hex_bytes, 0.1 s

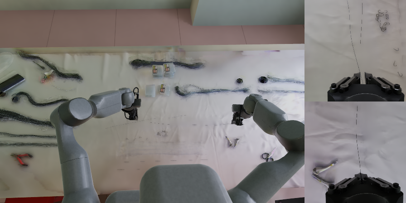R 514 1249 434, 0 100 0, 5 0 100, 0. L -72 1242 460, 20 98 -1, -4 0 -100, 12. Camera 1312, 2 91 42, 100 -2 0

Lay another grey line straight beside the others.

800800800800800800FFF82E80082A7FF805815DD8
